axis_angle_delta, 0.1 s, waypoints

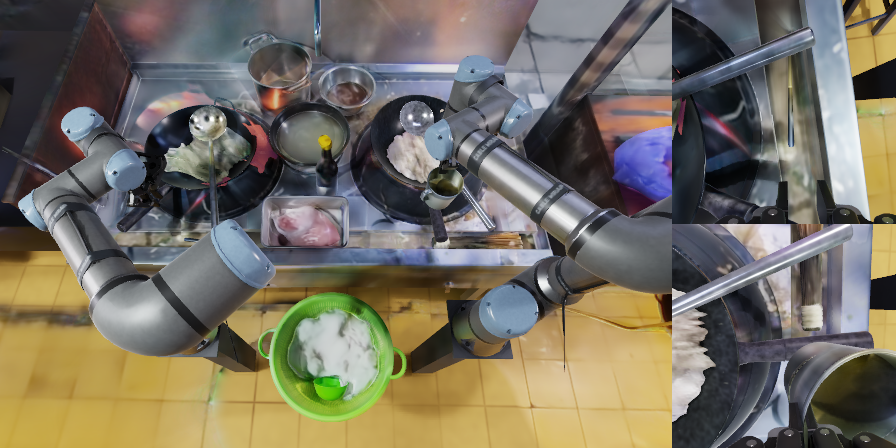R 396 -294 279, -18 0 -98, -98 0 18, 6. L 305 491 255, -2 -10 -99, -99 14 0, 23. Camera -220 12 1202, 43 -1 -90, 0 -100 1

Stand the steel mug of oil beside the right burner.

right position: 3.2 -11.3 0.1; rotation: -0.01 -0.97 -0.25 0.3; gripper: 0.0
left position: 0.0 0.0 0.0; rotation: -0.40 0.92 0.04 0.3; gripper: 2.3
